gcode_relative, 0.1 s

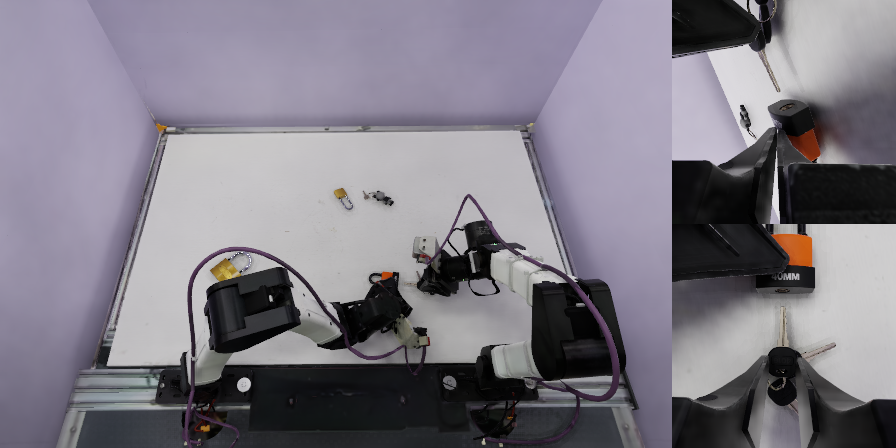R 225 -189 38, 14 73 -67, 98 -20 -2, 23. L 226 -115 34, 60 -62 -51, -37 36 -86, 0. Camera -156 7 953, 51 1 -86, 0 -100 -2

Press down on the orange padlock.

T1 G91 G1 X0.0 Y0.0 Z0.0 A0.0 B0.0 C0.0 S0.4
T2 G91 G1 X0.4 Y-0.1 Z0.7 A-0.2 B0.0 C0.1 S0.0
